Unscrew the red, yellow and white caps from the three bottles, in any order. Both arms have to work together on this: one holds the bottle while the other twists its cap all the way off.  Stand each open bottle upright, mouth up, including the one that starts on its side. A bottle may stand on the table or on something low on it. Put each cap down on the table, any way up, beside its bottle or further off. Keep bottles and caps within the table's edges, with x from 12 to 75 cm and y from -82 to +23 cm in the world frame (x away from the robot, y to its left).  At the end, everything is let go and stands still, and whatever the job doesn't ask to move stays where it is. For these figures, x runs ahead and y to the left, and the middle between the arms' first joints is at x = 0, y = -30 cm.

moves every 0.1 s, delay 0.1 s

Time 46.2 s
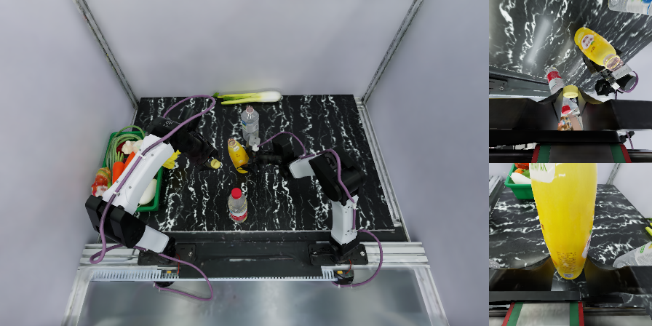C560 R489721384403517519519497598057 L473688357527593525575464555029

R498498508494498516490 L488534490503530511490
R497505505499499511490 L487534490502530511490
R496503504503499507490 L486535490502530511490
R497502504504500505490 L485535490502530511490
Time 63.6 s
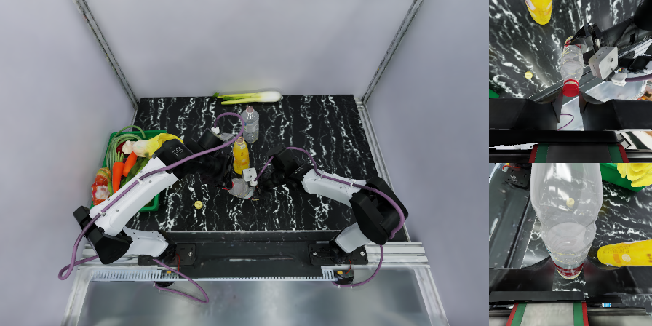C560 R496717346415552494483483597054 L484684337541586529591463480031

L501495495469440480490
L501494495474453484490
L500492495480465488490
L497491495484473491490
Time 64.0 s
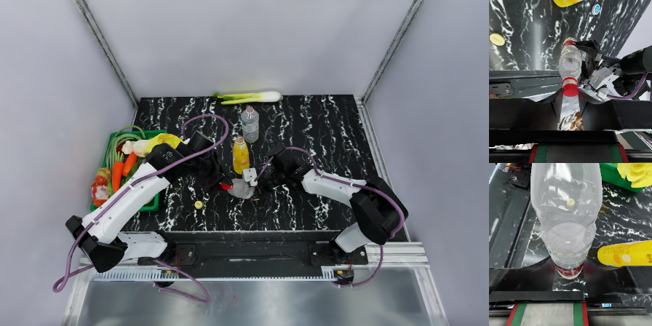C560 R496717346414551494483483597054 L485681336542586529579450534031

L493489494488479495490
L490487493490484497490
L490486493494489498490
L491483495496493499490
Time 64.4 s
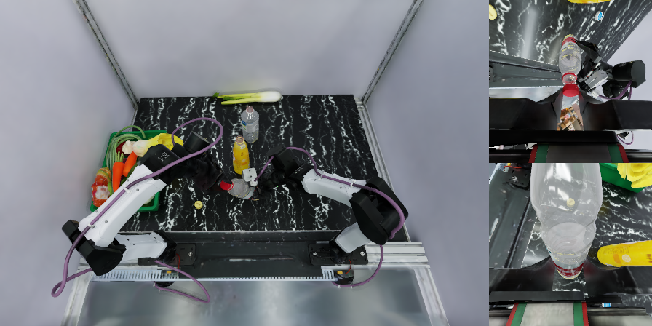C560 R496717346414551494483483597054 L483679335541587527571451551031

L493486496498495499490
L495490497499497499490
L496495498
L497496498
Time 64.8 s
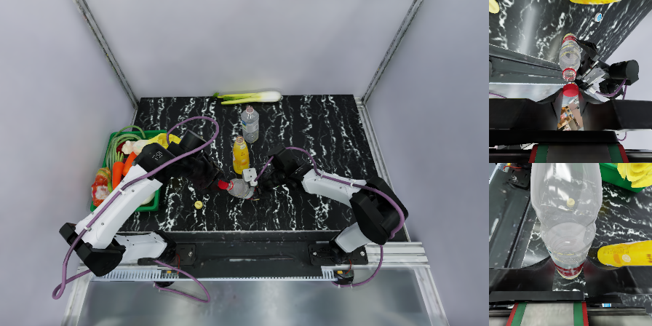C560 R496717346414551494483483597054 L482677334541587527569451553031

L497496499
L497497499
L498497499
L498496500
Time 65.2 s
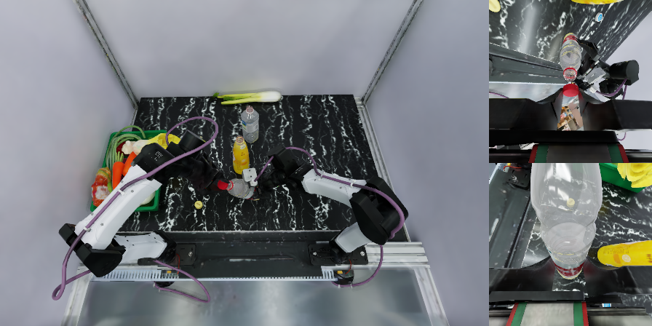C560 R496717346414551494483483597054 L481677334541587527569451554031

L499496500
L500497501
hold
hold
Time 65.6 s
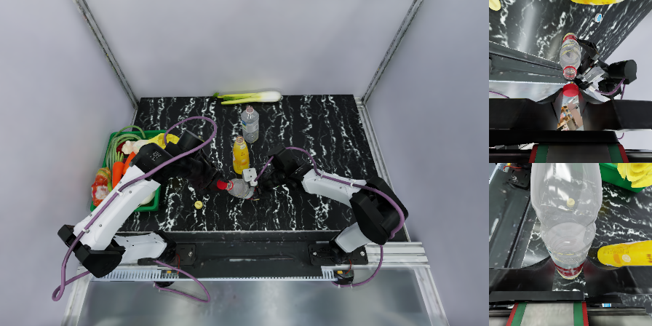C560 R496717346414551494483483597054 L481676334541587527568451554031

hold
R499500501499500502490 L493504504501500503490
R498501501498501503490 L486506507501499505490
R496502501497502506490 L477516514501500509490
R495504500495502508490 L472525518500503512490
R495507499493502509490 L469533520499505515490
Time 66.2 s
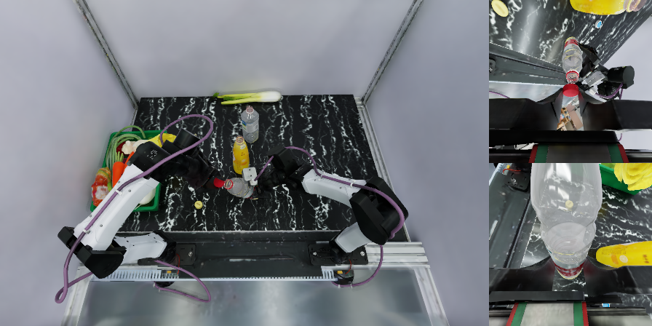C560 R495717346413548495484482597054 L476677338538588530567452557031

R496507499494502508490 L477532514498506514490
R497507500493502509490 L484541512496508514490
R497507500492502511490 L489546513495509514490
R497507500490502512490 L490553518494508514490
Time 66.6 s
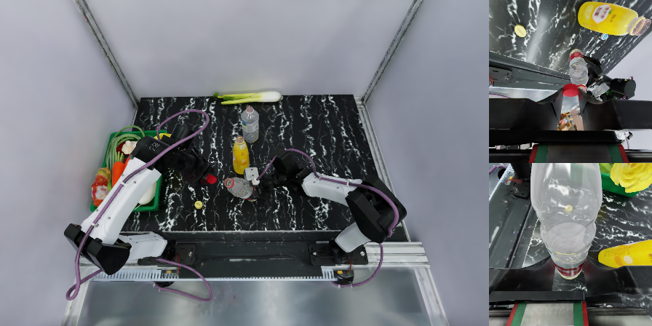C560 R494718346409541494487486598054 L471684342530592526573461555031

R498505501492502510490 L493544518496507512490
R498502501492501511490 L494544518497507511490
R499500501492501513490 L495544518498508510490
R500502501491501514490 L494551519497508511490
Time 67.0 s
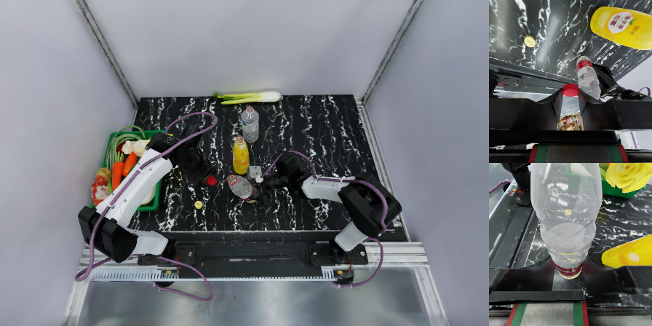C560 R493718347405531494491491599054 L470695347522595520579470554031

R501504500492500511490 L494545516497507510490
R495496497493500512490 L493545516497508511490
R489488494495500513490 L491544517498509511490
R486486491494501515490 L488550519497509512490
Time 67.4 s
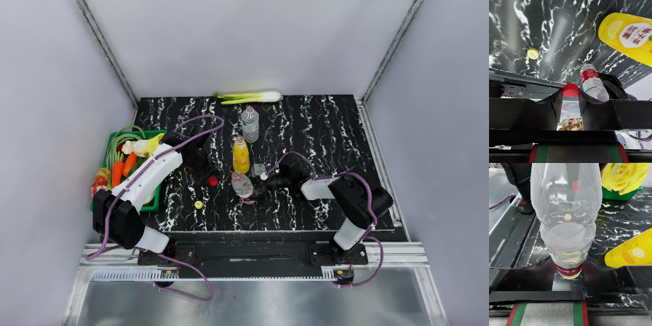C560 R493719347402521494493498600054 L470706352516598515584478550031

R488490492494501512490 L488545514497508511490
R488495491495500511490 L487545512497508510490
R489498492496501510490 L487545512498508509490
R490503491496501509490 L486548512498508509490
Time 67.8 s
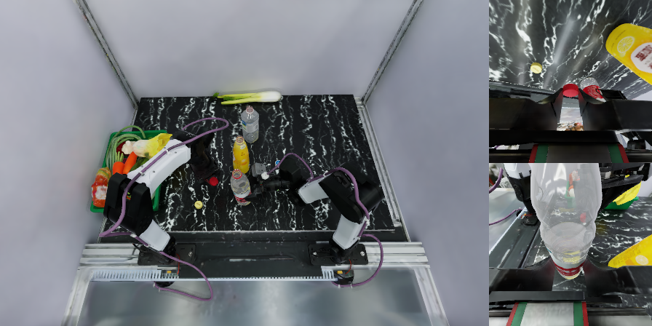C560 R489716345401510492493501600054 L468717357510599511587486546031

R493512493497501506490 L487555508497507509490
R497517497498502504490 L489557503498506507490
R500516501499503503490 L491551500499505505490
R501514500500503502490 L492546499500504504490
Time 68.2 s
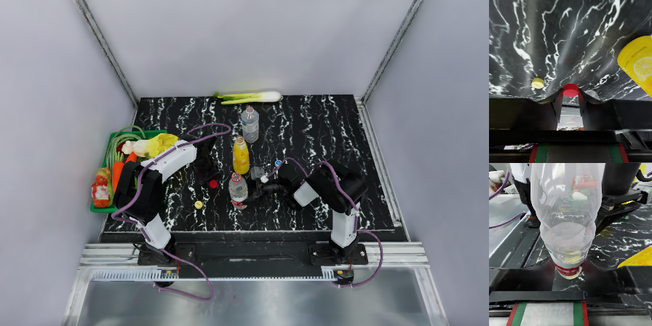C560 R487721343401506490491504599054 L466732358505600507590492543031

R501507500500503502490 L494534501501503503490
R501503501500503501490 L494527500501503503490
R501503501500503501490 L494519498501502503490
R501505500499503500490 L492515496500502504490
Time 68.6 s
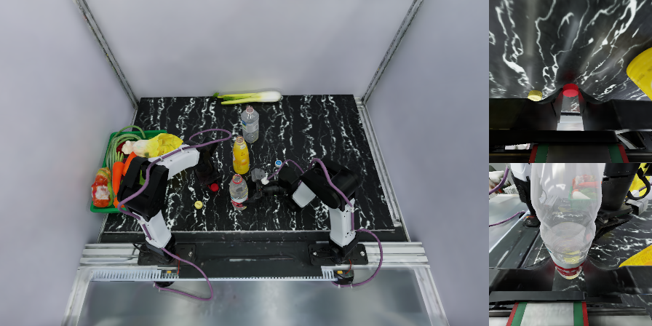C560 R487722343401505490491503600054 L467738360506599510590490542031

R502505500499503500514 L492513494499502504490
R502506500498503499505 L491512493498502504490
R502506500498503499500 L491512492497502504490
R500504501498502499495 L491512491497502504490
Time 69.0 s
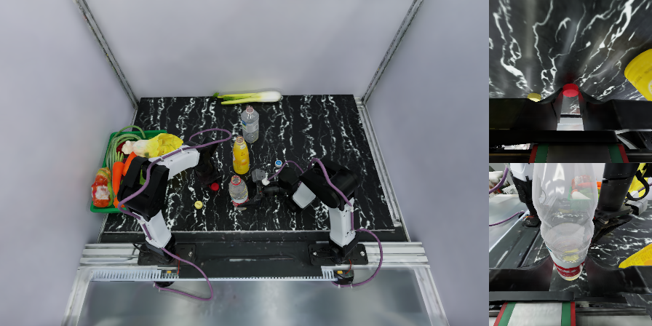C560 R487722343400504492492503600060 L467738360506599511590490542031

R500503501 L492510492497502504490
R500503500 L494507495498501503490
L497503498
R500502500500500499507 L498502499500501501515
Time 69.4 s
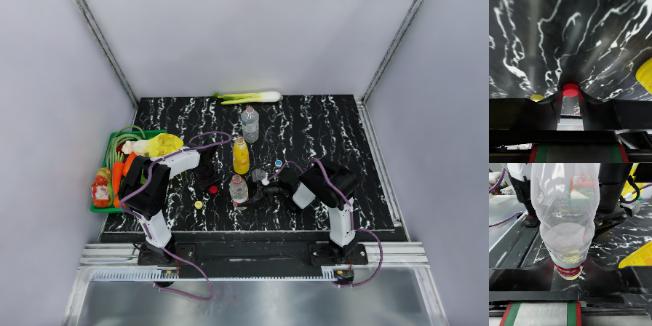C560 R487722343400504493494504600059 L465740358504600509591493541031

R500501499500500499507 L498502499500501501515
R501501499500500499506 L498502499500501501513
R501501499 L496502498
L495502497
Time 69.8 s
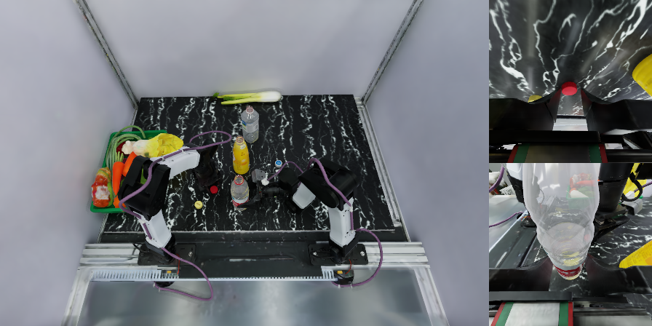C560 R487723343400505493494505600065 L466740359505599509591491541043

L495503497499500503500
R500498501 L495503497499500503500
R500498501501499501511 L495497497499500503540
R500497501501499501511 L495491497499500503540
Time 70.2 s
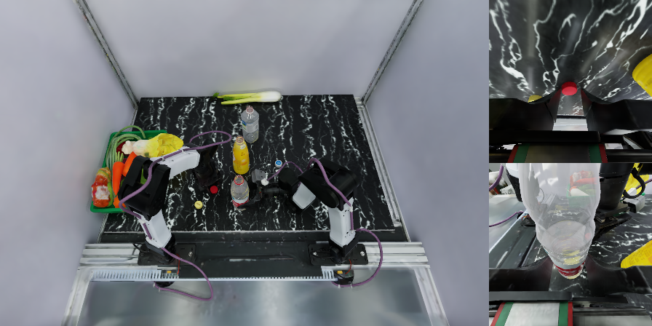C560 R488724343400506493494506600068 L466740359506599510591490541053

R502496501501499501520 L494477496499500503534
R505495502501500501513 L494463495498500503508
R506495502501500501509 L498458498
R514491501 L501450503
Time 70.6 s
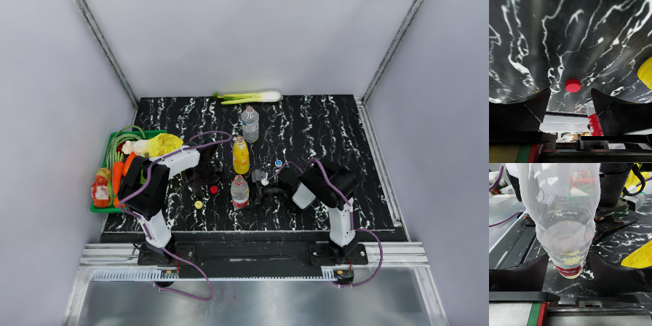C560 R488724343400506494494506600088 L465736358502600507591495541087

R523486502 L501450501
R531476502502499502500 L500461498
R534470502502498502500 L500472498
R528473499502497501500 L499482497
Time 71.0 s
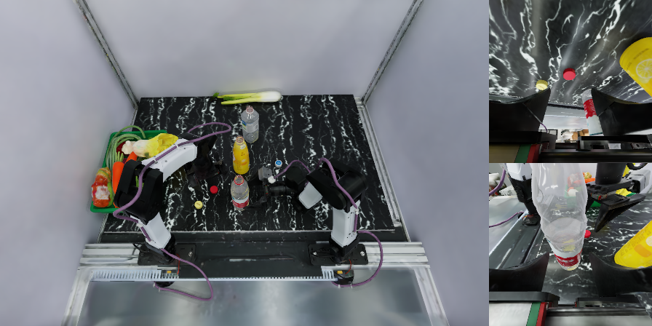C560 R496719345400505497497505600088 L465727359503600508591494541087

R522476496501496500500 L500485498
R517483494499496499500 L501485500
R515488494497496498500 L502485502
R513490495497497498500 L502486503503500498500
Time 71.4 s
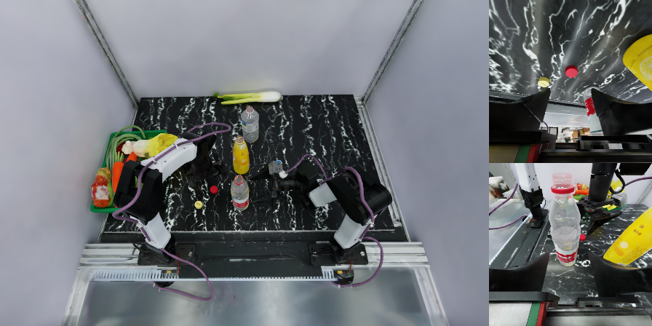C560 R501710345400503495495501600088 L464726358502600506591496541087

R511492496497497498500 L502489503
R509494496497497498500 L501495501
R507496497497498499500
R505495498 L501502500
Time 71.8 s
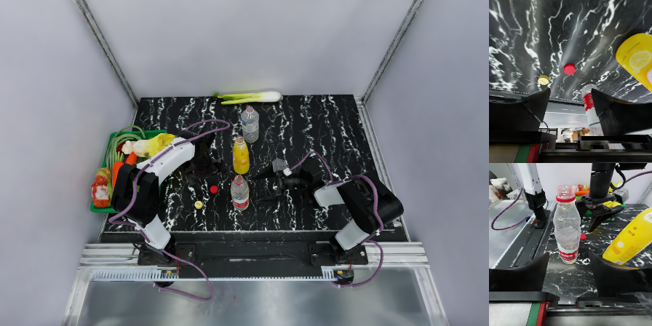C560 R504708345400504494495503600088 L465723359503600509591493541087

R505493499 L501502500
R505491499 L501502500
R506489500 L501502500
R504492500 L501502500
